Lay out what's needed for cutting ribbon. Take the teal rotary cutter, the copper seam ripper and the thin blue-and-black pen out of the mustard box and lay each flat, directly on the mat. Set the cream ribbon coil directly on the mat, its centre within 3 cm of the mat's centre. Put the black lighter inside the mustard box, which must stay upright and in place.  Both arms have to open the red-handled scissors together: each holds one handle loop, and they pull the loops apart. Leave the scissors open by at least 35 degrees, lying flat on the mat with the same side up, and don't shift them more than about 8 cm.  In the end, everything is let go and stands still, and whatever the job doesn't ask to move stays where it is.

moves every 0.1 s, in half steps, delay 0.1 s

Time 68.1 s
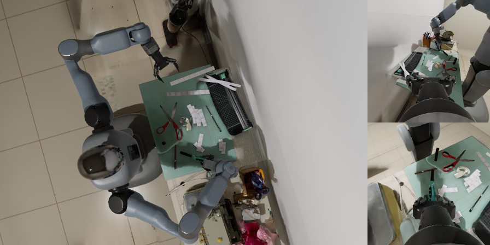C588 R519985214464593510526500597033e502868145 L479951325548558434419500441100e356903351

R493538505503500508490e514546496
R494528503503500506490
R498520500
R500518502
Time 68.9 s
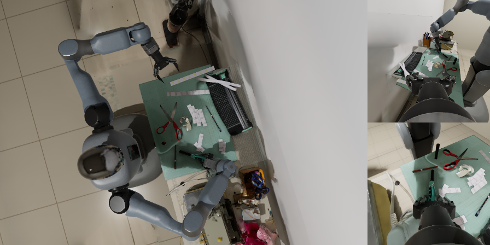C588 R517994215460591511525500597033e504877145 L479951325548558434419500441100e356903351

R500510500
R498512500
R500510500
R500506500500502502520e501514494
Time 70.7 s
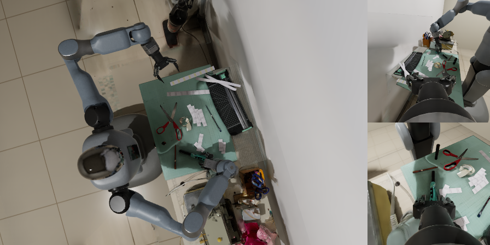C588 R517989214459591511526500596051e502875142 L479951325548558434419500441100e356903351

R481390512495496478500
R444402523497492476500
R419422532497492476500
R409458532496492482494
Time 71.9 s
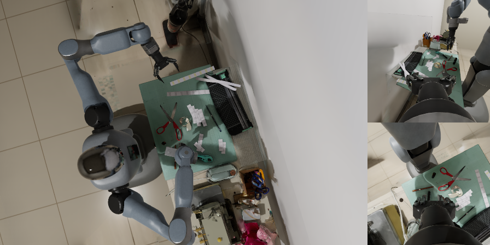C588 R485968228491600502520500598046e494851147 L479951325548558434419500441100e356903351

R442498523498498486494
R426498523496492486495
R450500516497494490500
R459500513497496492500
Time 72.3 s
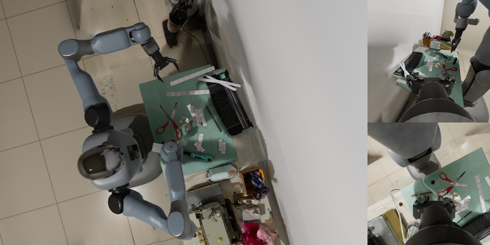C588 R475967232500600500519500598040e495848155 L479951325548558434419500441100e356903351

R464500515499498492500
R463498513499496492500
R471498510499496494500
R477500509e486474536
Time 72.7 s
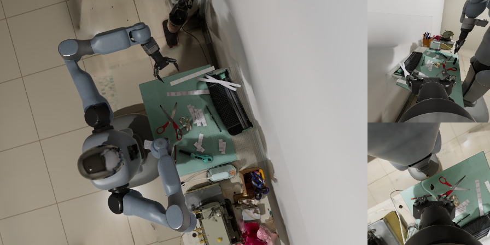C588 R469967234505600499519500598040e494845163 L479951325548558434419500441100e356903351

R481500506499498496500e482470535
R488500503
R488500503
R489500505499498496500
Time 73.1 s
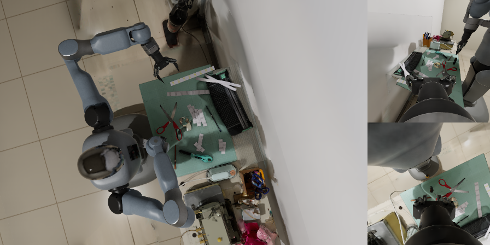C588 R466967236506600499518500598040e492841168 L479951325548558434419500441100e356903351

R488500503e483478526
R488500503e479474525
R494500503
hold
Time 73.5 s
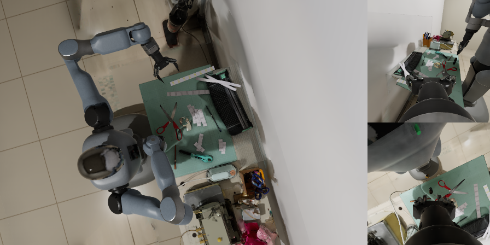C588 R464967237508600499518500598040e490839172 L479951325548558434419500441100e356903351

hold
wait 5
R500522498
R500538498
R495544493
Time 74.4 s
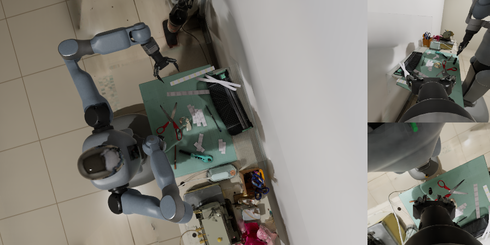C588 R463971237508600499517499598040e491840174 L479951325548558434419500441100e356903351

R497532494e502504528
R498526496e497498525
R504520498
R502520498
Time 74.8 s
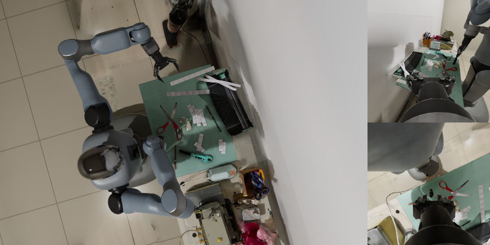C588 R463976236508600499517500599040e492841178 L479951325548558434419500441100e356903351

R502516498
R502512500
R502512500
R502512500e498500514
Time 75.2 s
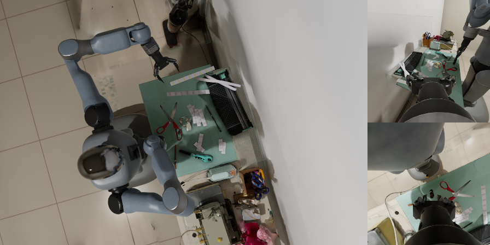C588 R463979236508600499517500599040e493843180 L479951325548558434419500441100e356903351

R502512500e498500514
R504510499
R502508500500500498460
R502504500500500498460
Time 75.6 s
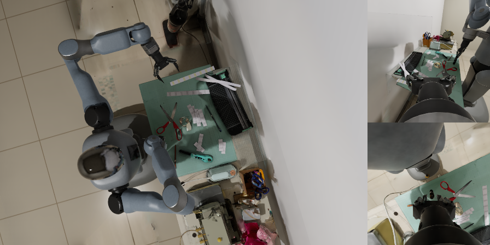C588 R464981236509600499517499598029e493843182 L479951325548558434419500441100e356903351

R500502500500500500471
R500502500500500502481
R500502500500500500481
R500500500498500500481
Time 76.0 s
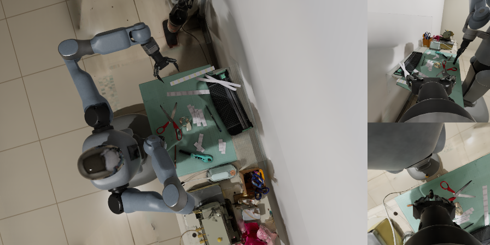C588 R464981236509600499517499598020e493843182 L479951325548558434419500441100e356903351

hold
hold
hold
hold
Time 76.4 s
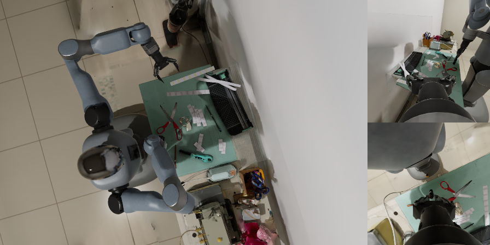C588 R464981236509600498517500599020e491841181 L479951325548558434419500441100e356903351

R502468498
R502434498
R531414492
R552414477
R567438471
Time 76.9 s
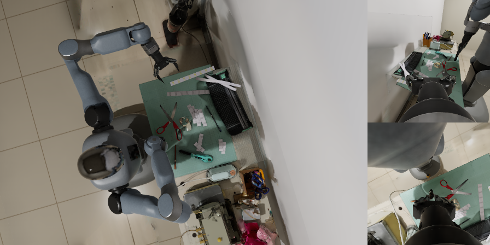C588 R468966233508600498517501599020e487836170 L479951325548558434419500441100e356903351

R569464471
R566478467
R566480467502500498490
R566480467501498496490
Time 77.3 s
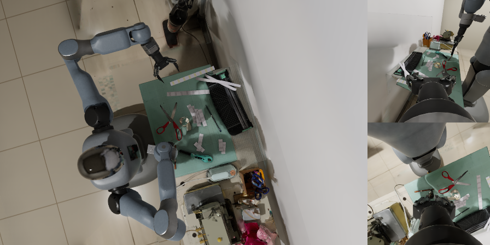C588 R481961227508600498516500599020e483833155 L479951325548558434419500441100e356903351

R566480467501496494490
R542486481e495508462
R542486481501498496490e495510464
R553484473499496496490
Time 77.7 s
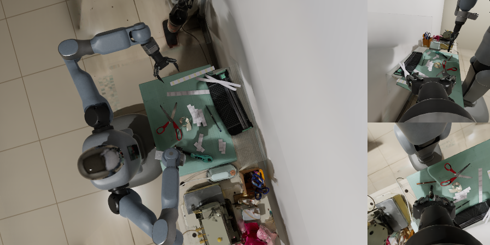C588 R490958221511599499512499599020e481834146 L479951325548558434419500441100e356903351

R566480467499496494490
R542486483
R540486481501498496490
R553482471501496496490
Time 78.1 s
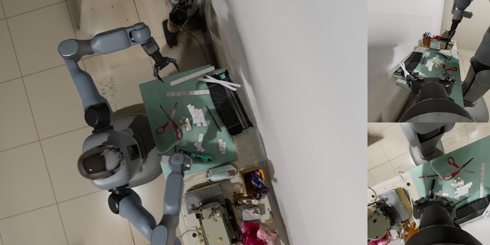C588 R500956216514599499509500600020e479836139 L479951325548558434419500441100e356903351

R568478465501496494490
R544486480
R542486481501498496490e498516472
R555484473499496496490e498522466
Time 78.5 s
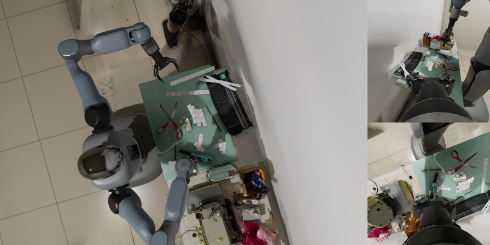C588 R510953211517599500506499600020e477838133 L479951325548558434419500441100e356903351

R566482467501496494490
R566484467501496494490
R566484465501496494490
R570482467501496494490
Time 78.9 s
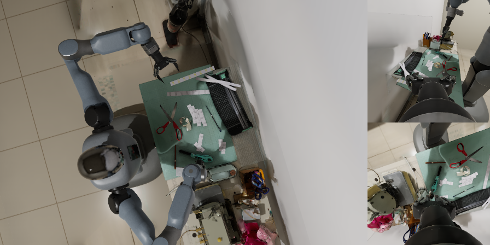C588 R523950204521598501502499600020e476841127 L479951325548558434419500441100e356903351

R542488481
R544490480501498496490
R555488473499494496490
R570488465501496494490
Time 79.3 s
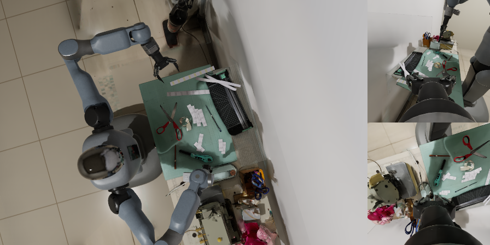C588 R533948199523597501498499600019e475844124 L479951325548558434419500441100e356903351

R542492481e502520484
R540496479502498498490
R553494473499494496490
R570492465501496494490
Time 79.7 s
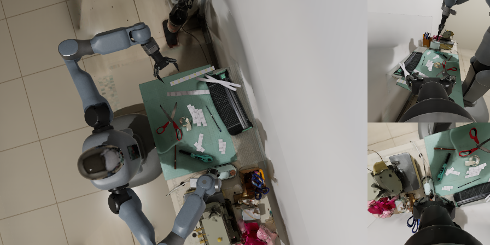C588 R543947194526597502495499600019e476847121 L479951325548558434419500441100e356903351

R542494481
R542496479501498496490
R555496473501494496490
R570496463501496496490
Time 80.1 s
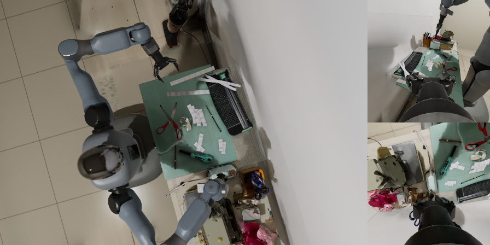C588 R552946189529596504491499600019e476850119 L479951325548558434419500441100e356903351

R543496476
R542496479501498496490
R555496475501494494490
R568496463501496494490
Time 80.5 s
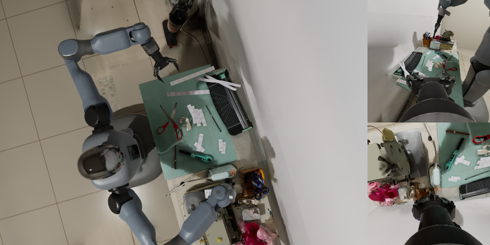C588 R563946183531595505487499599019e478853118 L479951325548558434419500441100e356903351

R542496479
R544496482501500496490
R555498485501496496490
R560500478499496496490e509460543
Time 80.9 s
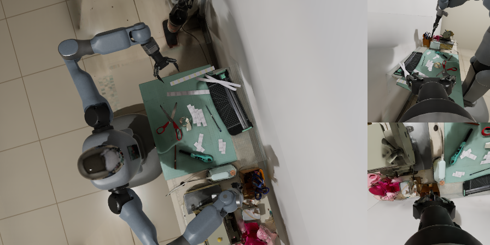C588 R573946179534594506485499599019e479853120 L479951325548558434419500441100e356903351

R548498482e507448552
R540492485498498496490
R535494494
R528498498499498496490
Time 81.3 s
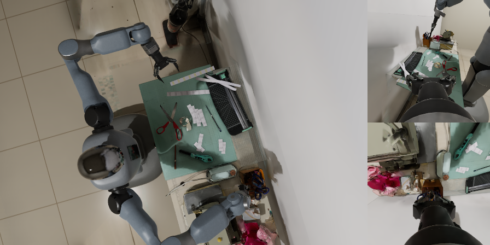C588 R580946177535594507483499598019e482848127 L479951325548558434419500441100e356903351

R524498499e508498513
R516502500
R514500500
R512500502
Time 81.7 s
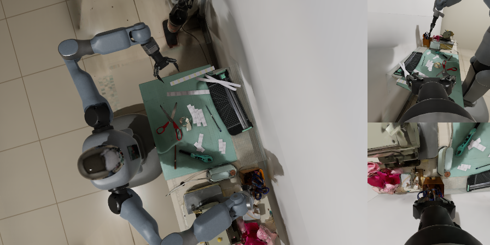C588 R584947177536593507482500598019e483846131 L479951325548558434419500441100e356903351

R512498502e504480528
R514498502500498498490e502476532
R516496498
R510496499
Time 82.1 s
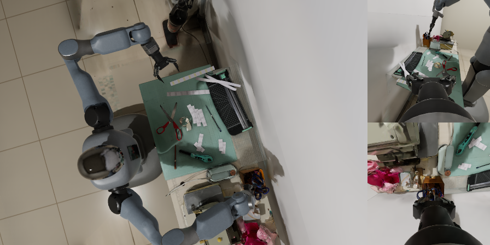C588 R586947178536593507481500598019e484844135 L479951325548558434419500441100e356903351

R504496499
hold
hold
R496528499499498506490
R489556495498498512490
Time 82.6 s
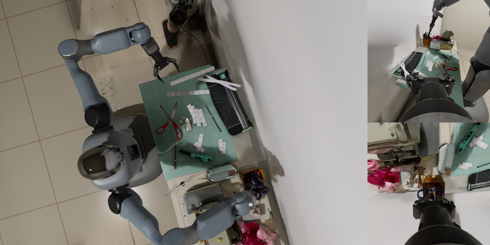C588 R586948178535593507481500598019e485844137 L479951325548558434419500441100e356903351

R489550495498498512490
R497548494497498510490e524486576
R505556495496498513490
R505554491495500511490
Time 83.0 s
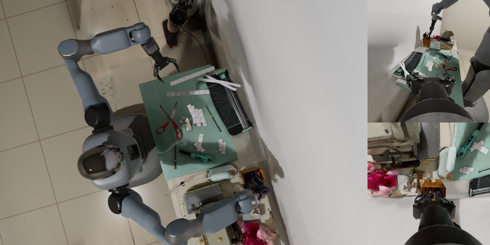C588 R584960178525596507479499598019e490844147 L479951325548558434419500441100e356903351

R511550493
R514548498e522520533
R506552503e521520538
R506530499
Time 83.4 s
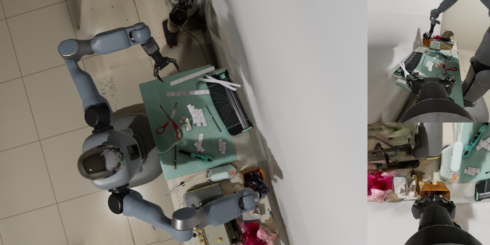C588 R586970178524597505479500598019e495847156 L479951325548558434419500441100e356903351

R506522497
R508522501
R506524503e511512525
R504520503e510508529
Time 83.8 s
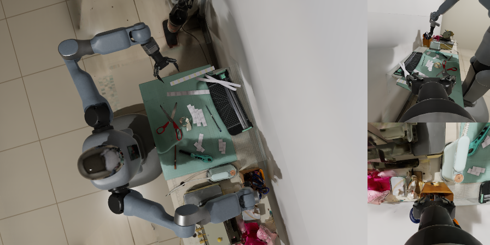C588 R587975177524597506480499598019e497850159 L479951325548558434419500441100e356903351

R506512499
R504512498
R504510501
R502510504
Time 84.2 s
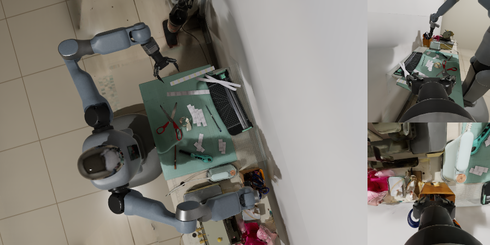C588 R588978177524597505479500598019e498851162 L479951325548558434419500441100e356903351

R504510503e504504520
R504510503e505504522
R502506500
R502500500500500500514
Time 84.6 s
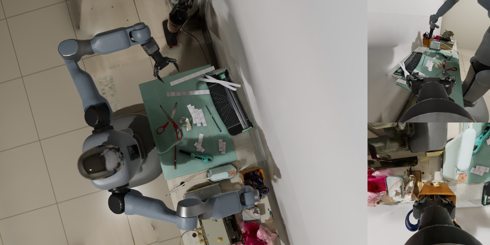C588 R588980177524597505479500598019e499852164 L479951325548558434419500441100e356903351

R500498502500500500511
R500498502500500500509
hold
hold
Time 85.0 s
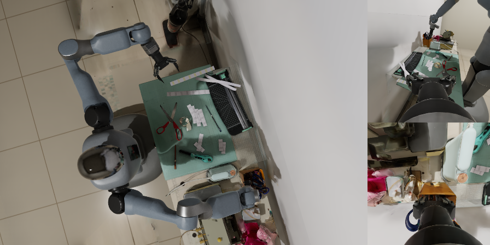C588 R588980178524597505479500598028e499852165 L479951325548558434419500441100e356903351

hold
hold
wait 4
R494468499
R488434498
